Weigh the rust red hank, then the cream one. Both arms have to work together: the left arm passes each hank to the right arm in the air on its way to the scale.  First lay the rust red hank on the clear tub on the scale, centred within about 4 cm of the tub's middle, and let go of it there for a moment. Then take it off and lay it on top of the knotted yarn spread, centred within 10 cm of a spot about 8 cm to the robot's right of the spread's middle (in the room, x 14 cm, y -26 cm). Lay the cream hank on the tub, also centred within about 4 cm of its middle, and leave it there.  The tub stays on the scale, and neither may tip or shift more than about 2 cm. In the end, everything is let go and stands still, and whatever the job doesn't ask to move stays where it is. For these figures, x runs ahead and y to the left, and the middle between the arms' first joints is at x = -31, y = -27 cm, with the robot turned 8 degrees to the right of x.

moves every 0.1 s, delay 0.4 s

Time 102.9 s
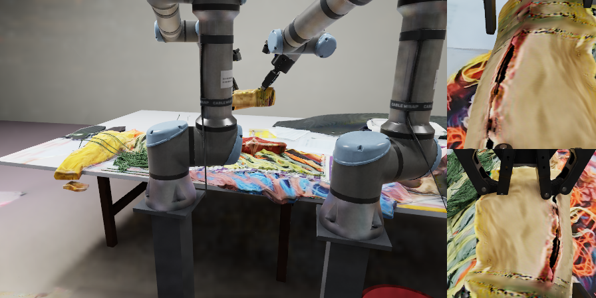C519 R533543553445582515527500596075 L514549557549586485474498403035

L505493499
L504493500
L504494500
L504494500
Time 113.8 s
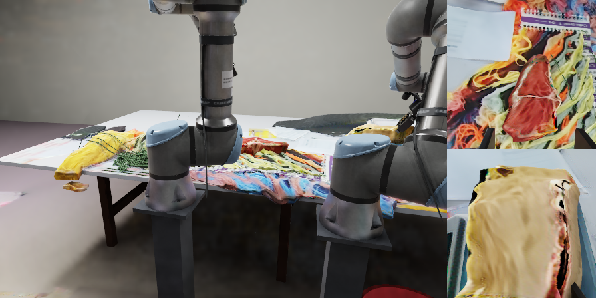C519 R675586557452581534553496585073 L509526559549586486474499403071

R512480493
R513477492
R513476492
R514476492
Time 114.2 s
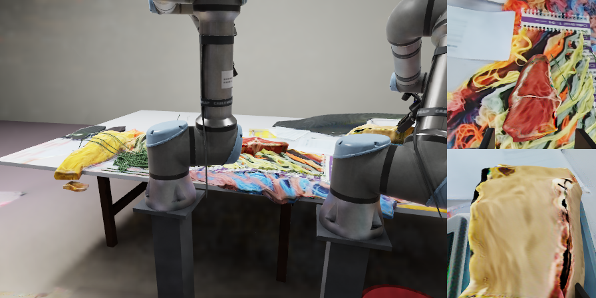C519 R675586556451581533553497585072 L509526559549586486474499403071

R514476492
R514476492
R514476491
R514476491
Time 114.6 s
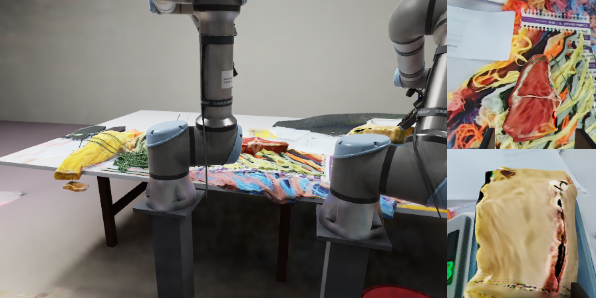C519 R677582554451581533553497585072 L509526559549586486474499403071

R514476491
R514476491
R514476491
R514476491
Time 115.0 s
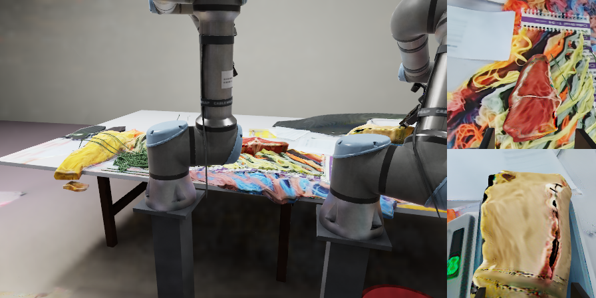C519 R680577552451581533553497585072 L509526559549586486474499403071

R511480493
R508485495
R505490497
R503493498
